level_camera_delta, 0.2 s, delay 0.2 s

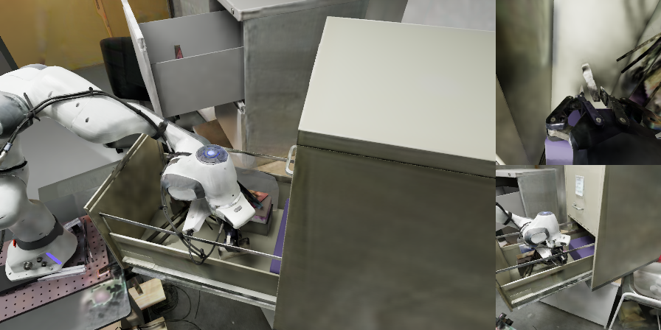R -41 823 490, 14 99 -7, 10 5 99, 44. Camera 1022, -1 71 70, 100 1 0

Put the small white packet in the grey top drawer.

R492514504507473509501
